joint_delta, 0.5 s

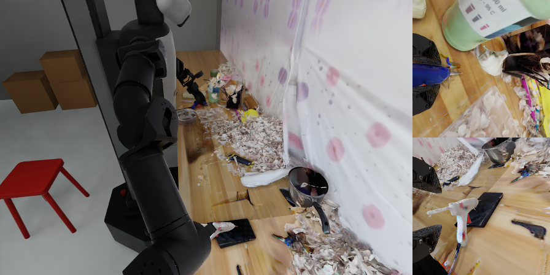R joints -14 -84 62 -34 -94 74 84, 152 -599 139, 45 62 -64, -71 -19 -68, 53. L joints 46 39 28 -111 21 28 -33, 279 449 10, 56 -26 -79, -42 -91 0, 31. Camera 115 -909 742, 10 79 -61, 99 -13 0

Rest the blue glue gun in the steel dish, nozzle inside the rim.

R500500500500500500500501 L557506553416509545483469
